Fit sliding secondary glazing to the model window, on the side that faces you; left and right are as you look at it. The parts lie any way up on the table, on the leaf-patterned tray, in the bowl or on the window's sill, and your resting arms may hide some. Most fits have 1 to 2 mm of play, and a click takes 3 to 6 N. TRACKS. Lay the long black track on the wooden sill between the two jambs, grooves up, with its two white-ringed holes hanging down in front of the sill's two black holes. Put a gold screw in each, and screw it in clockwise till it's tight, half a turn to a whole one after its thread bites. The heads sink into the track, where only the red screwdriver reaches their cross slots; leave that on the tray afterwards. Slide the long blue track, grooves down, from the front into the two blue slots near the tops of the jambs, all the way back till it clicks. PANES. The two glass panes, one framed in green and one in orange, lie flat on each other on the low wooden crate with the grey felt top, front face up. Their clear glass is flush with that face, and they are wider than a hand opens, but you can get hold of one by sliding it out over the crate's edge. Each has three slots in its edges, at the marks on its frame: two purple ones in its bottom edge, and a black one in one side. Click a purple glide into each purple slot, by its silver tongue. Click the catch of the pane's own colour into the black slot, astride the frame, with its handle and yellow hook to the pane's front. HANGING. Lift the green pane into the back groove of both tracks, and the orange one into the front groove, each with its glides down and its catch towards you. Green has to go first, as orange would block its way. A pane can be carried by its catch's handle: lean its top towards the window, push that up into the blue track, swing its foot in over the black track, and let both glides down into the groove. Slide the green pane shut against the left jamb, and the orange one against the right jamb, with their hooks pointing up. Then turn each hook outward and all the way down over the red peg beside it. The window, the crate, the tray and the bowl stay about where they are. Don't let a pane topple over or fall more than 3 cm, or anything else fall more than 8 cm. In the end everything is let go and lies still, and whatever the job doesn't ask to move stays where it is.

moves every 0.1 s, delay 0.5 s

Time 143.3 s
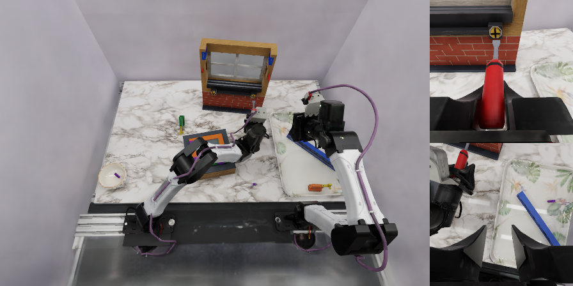C560 R580681368483566573598501521042 L546712407511507599599500489020

R500502499
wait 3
L502500501499499493490
L504500503499499486490
L505500504498499480490
L505502505497499477490
L504502506497498475490
L504501507497498474490
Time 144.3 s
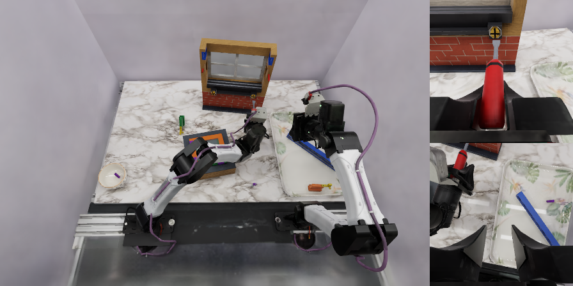C560 R580681368484566574598500521042 L546712407511507599599500489020

L503500505498499481490
L502501503498499488490
L501501501499500493490
L500501501499500496490
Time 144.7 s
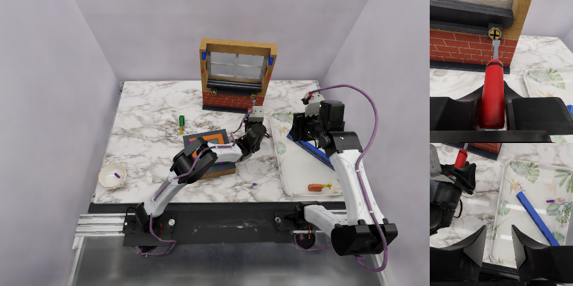C560 R580681368484566574598501521042 L547711408511507599598484490020

L500503501
L499503501
L499503501
L499503501
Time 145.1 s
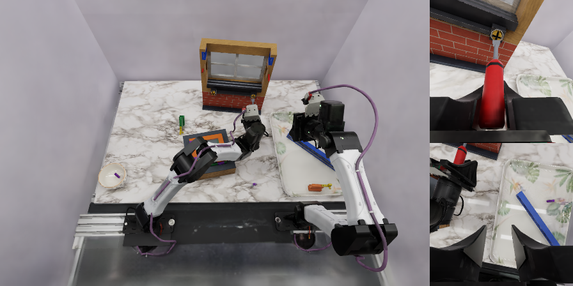C560 R580681368484566574598501521042 L548711409510506599594467492020

L499503500
L499503500
L499503499
L499502499
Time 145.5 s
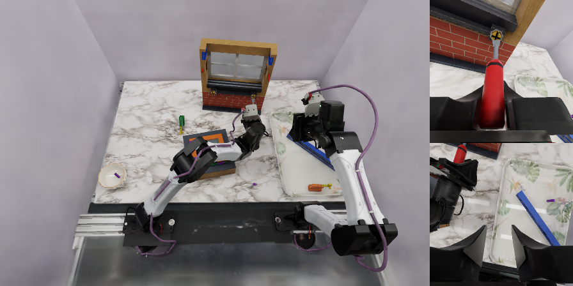C560 R580681368484566573598501521042 L548711409511506599593464492020

L499502499
L499502499
L499502499
L499502499
hold
hold
L499502500
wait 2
L500501501
L500501502
L500501504
L500500505
L500499506
L501498506
L503496506
